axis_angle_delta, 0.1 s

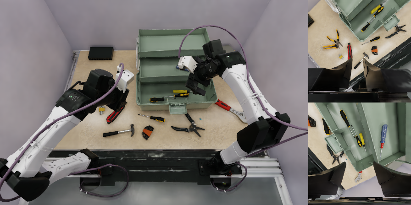R 346 -191 222, 33 36 -87, 92 -35 20, 91. L 238 153 243, 56 -38 -73, -61 -79 -5, 37. Camera -109 12 864, 48 0 -88, 0 -100 0

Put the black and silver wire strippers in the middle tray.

right position: -5.9 -1.0 -3.7; rotation: 0.71 0.46 -0.53 7.5; gripper: 9.2
left position: 0.1 -0.1 0.2; rotation: -0.59 -0.80 0.09 0.6; gripper: 3.8
